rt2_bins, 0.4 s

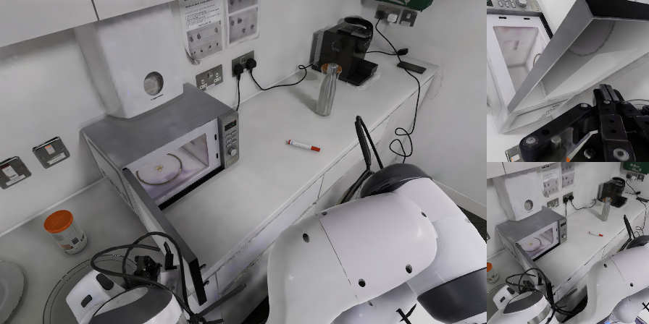R 356 318 228, 53 -57 -63, -45 43 -78, 1. Camera -2 398 856, 51 -50 -70, -70 -71 -1

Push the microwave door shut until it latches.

0 128 128 128 128 128 128 251
